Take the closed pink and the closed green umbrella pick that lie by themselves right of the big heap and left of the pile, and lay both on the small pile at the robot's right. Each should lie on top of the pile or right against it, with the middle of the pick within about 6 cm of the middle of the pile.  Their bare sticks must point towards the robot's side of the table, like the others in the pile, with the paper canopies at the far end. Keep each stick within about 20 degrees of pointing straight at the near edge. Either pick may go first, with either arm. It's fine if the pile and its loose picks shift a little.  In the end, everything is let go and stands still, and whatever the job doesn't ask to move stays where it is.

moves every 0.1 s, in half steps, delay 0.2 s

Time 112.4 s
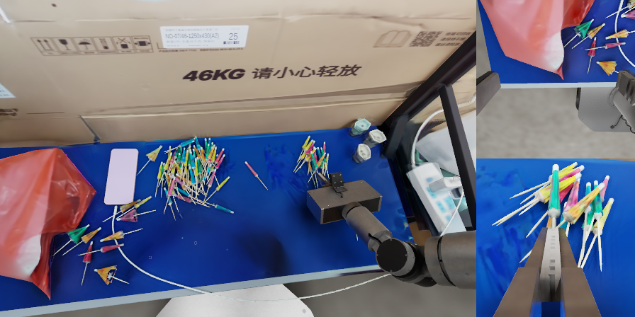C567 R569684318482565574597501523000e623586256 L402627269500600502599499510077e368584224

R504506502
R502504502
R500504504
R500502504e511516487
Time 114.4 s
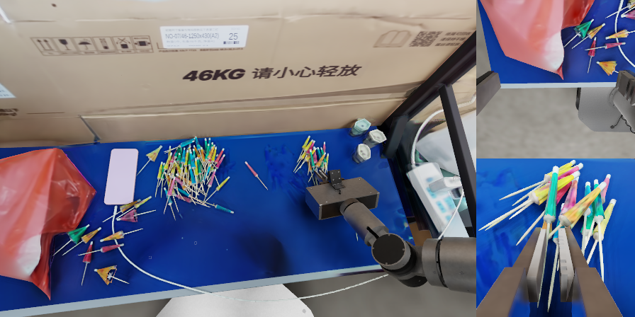C567 R569687320483565574597501522010e627595251 L402627269500600502599499510077e368584224

R500490498
R498478496
R477458490e508494503
R455442482e498492504
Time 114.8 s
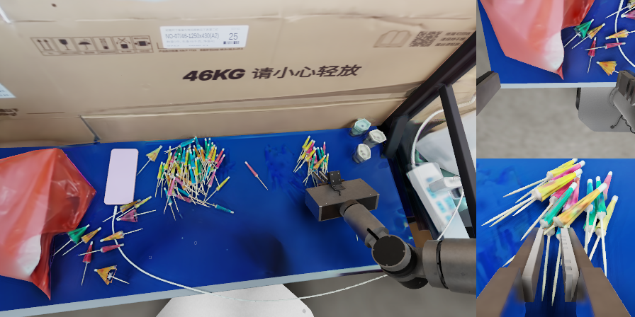C567 R568686319482565573598502522011e628595251 L402627269500600502599499510077e368584224

R469466487
R492492497
hold
hold
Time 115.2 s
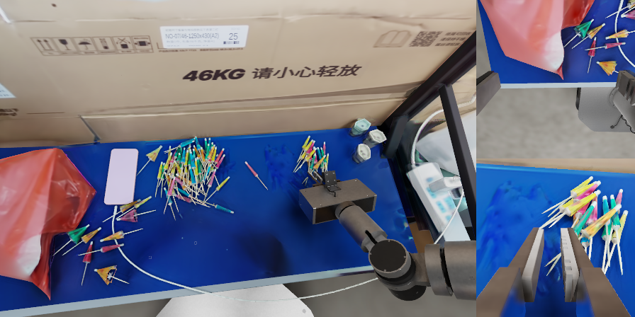C567 R562678316482566573597502523011e628593252 L402627269500600502599499510077e368584224

hold
R502500504500502498500e494500500
R499506508500508498500e478506496
R497514514500518498500e459514491
R497516518500524498500e441520483
R493520509498530500500e430522476
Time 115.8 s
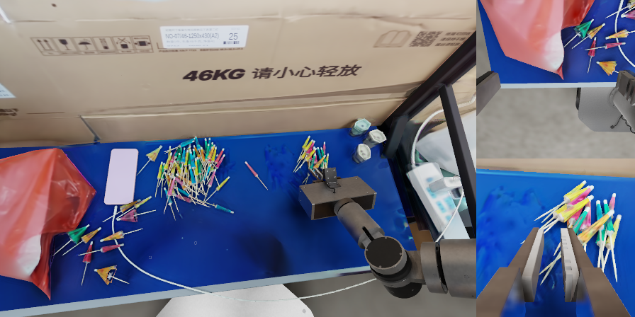C567 R563678319487565575598500517011e624594251 L402627269500600502599499510077e368584224

R494520502498534500500e420522470
R493516491498536502500e417520463
R494514479496536504500e421516462
R494512471494534504500e427510460
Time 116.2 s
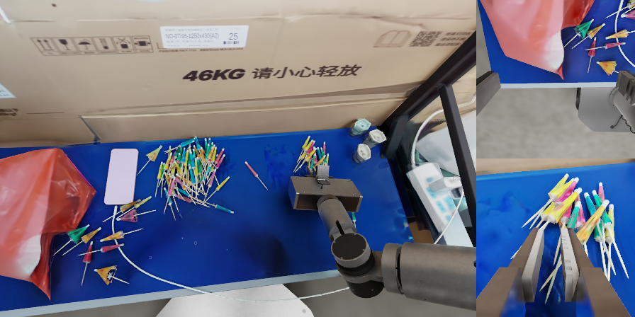C567 R563682321505566575600500494011e610598246 L402627269500600502599499510077e368584224

R495508467494530504500e435506463
R496506470496524504500e450502470
R498504480498514502500e468500479
R499502492e485500491
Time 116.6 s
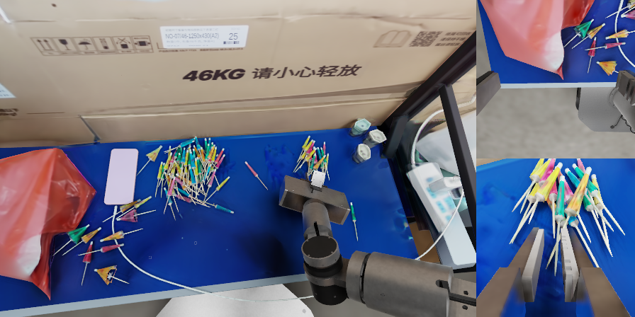C567 R563684316521569570596501470011e597600239 L402627269500600502599499510077e368584224

hold
hold
hold
hold
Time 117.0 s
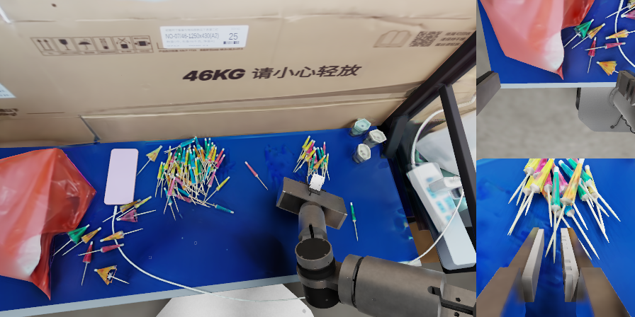C567 R562684314523569569594502467011e593600237 L402627269500600502599499510077e368584224

R500506500
R502508502
R502508502500502500500
R502508502
R500508500
R502506500
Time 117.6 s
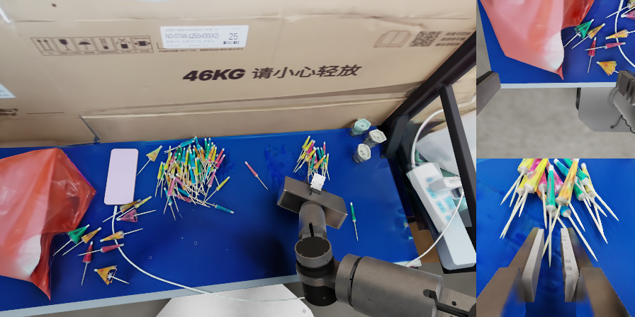C567 R563686315524569568594502465011e592601235 L402627269500600502599499510077e368584224

R502506500
R500506500
R500506500e481496490
R500506500500502498500e479496490
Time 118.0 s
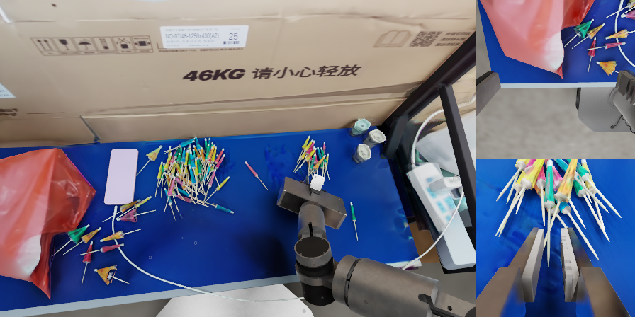C567 R564687315524569568593502465011e590601233 L402627269500600502599499510077e368584224

R500504500e477494490
R498506498
R500504500
R498504500
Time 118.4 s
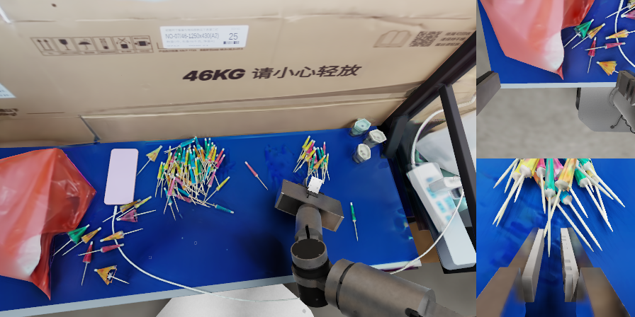C567 R563689314525569568593501464011e586601231 L402627269500600502599499510077e368584224

R500504500
R500504500
R500504500
R500504500
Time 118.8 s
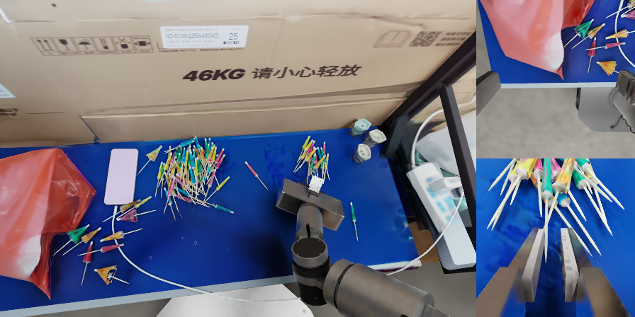C567 R564690314525569568593501464011e584601229 L402627269500600502599499510077e368584224

R500504502
Re491490509
Re495492508
hold
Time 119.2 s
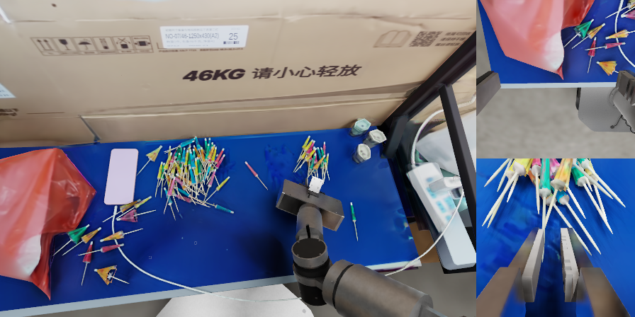C567 R564690314525569568593501464011e583601230 L402627269500600502599499510077e368584224

hold
hold
hold
hold
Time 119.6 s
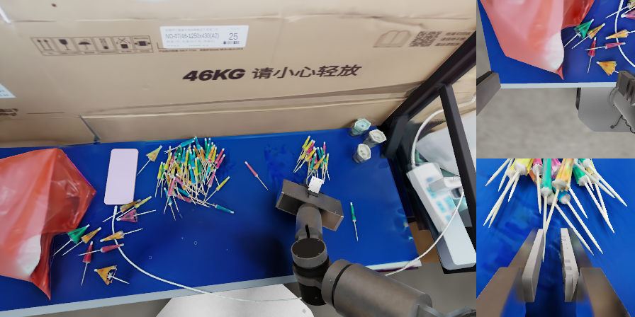C567 R564691314526569568593501464011e582600230 L402627269500600502599499510077e368584224

hold
hold
hold
hold
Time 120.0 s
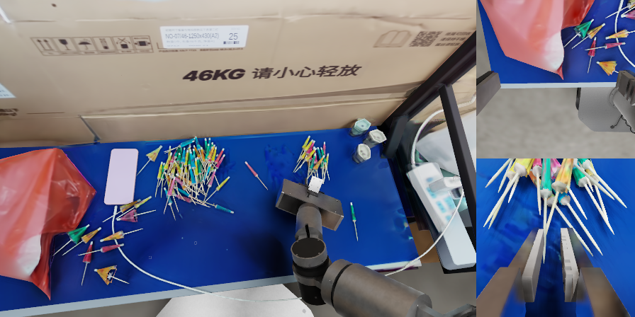C567 R564690315526569568593501464011e582599230 L402627269500600502599499510077e368584224

hold
hold
R498500500504500506500
R496500502505500510500
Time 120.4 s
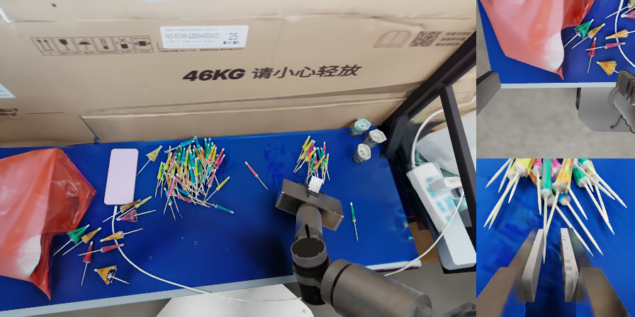C567 R564690315526569568593501464011e582600229 L402627269500600502599499510077e368584224

R498504496501500508500
R499506492502500506500
R496500500503500508500
hold
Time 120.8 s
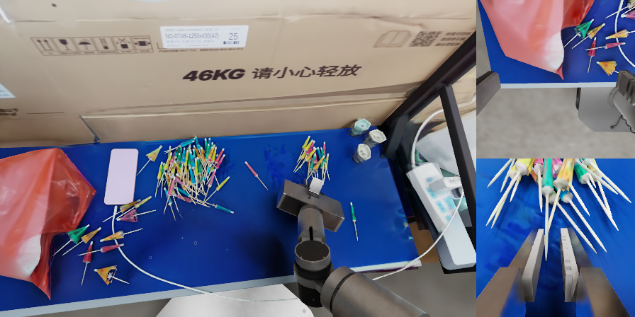C567 R563690315523568570593506464011e581604222 L402627269500600502599499510077e368584224

hold
hold
hold
R500500500500500500488
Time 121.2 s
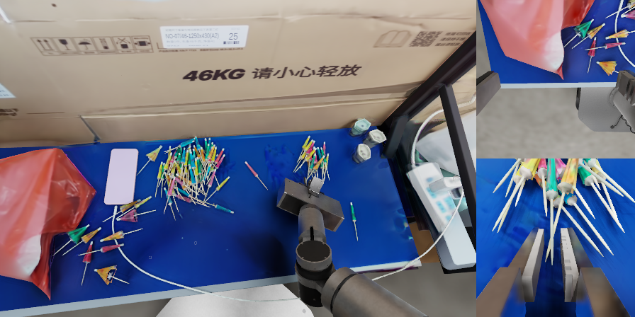C567 R563690315521568570593509463011e581604222 L402627269500600502599499510077e368584224

R500500500500500500488
hold
hold
hold
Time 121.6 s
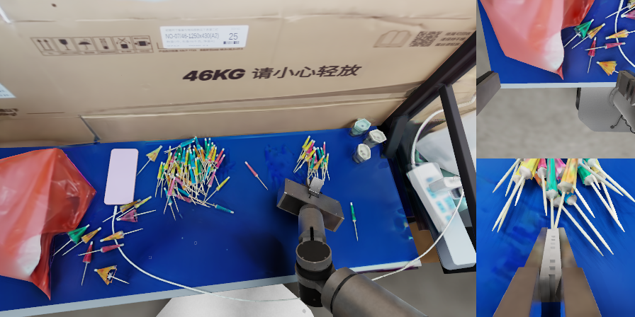C567 R563691315521568570593509463000e581605221 L402627269500600502599499510077e368584224

R500498500
hold
R500496500
R498498500
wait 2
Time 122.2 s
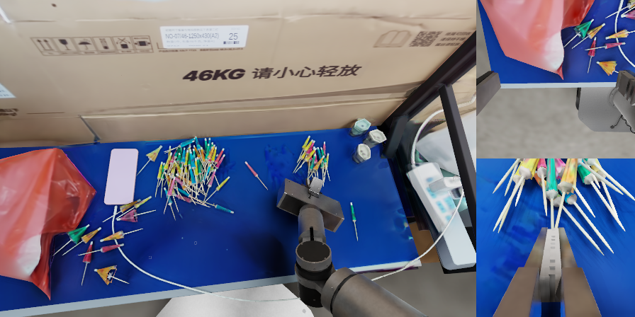C567 R563691315521568570593509463000e581604222 L402627269500600502599499510077e368584224

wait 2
Re502498504
R500498500500502498500e503492518
R500496500498502494500e507482537
R500486504501500492500e510474549
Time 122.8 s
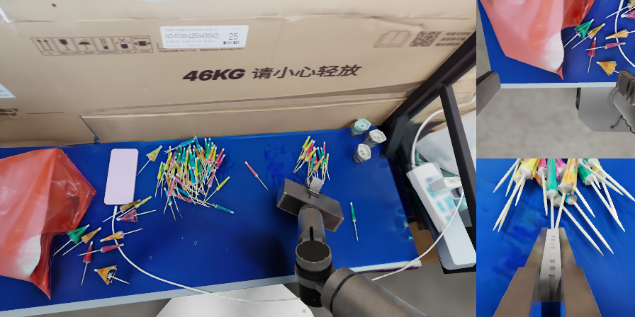C567 R562691315522568570593509463000e581604223 L402627269500600502599499510077e368584224

R502478504503502492500e512468553
R500470502503500492500e509460557
R504462502505500492500e513458559
R504458506506500494500e512460549
